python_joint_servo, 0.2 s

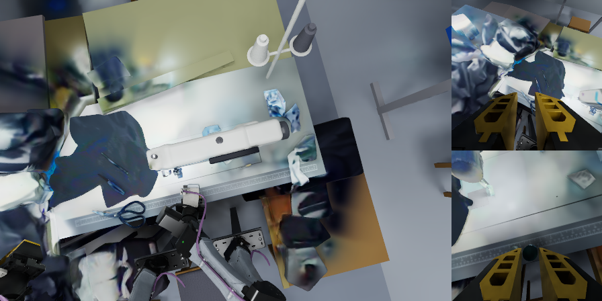R joints 42 74 40 -38 22 54, 230 -33 68, 47 -8 -88, -25 -97 -4, 20. L joints 42 79 116 -83 12 12, 240 333 401, 64 30 -70, 43 -90 0, 22. Camera 309 -182 952, 8 -2 -100, -24 -97 0
right.servo_j([0.740, 1.296, 0.703, -0.661, 0.388, 0.940])
right.gripper.move(0.020)
left.servo_j([0.739, 1.378, 2.024, -1.446, 0.213, 0.208])
left.gripper.move(0.022)

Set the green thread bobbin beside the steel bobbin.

right.servo_j([0.882, 1.382, 0.752, -0.582, 0.525, 1.120])
right.gripper.move(0.000)
